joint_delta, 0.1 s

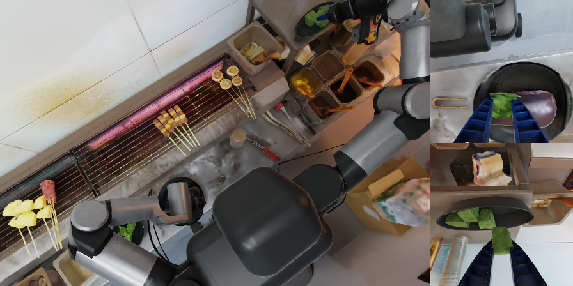R joints -76 -105 51 -53 69 -83 -116, 418 -597 457, 51 2 -86, -3 100 1, 21. L joints 82 169 65 -139 -112 -54 -15, 151 128 86, -13 1 -99, 13 99 -1, 25. Camera 140 24 1123, 18 -13 -98, -57 -82 0

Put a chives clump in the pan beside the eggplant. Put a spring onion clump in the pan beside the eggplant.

R533413522343451547577489 L527517485521465506499487
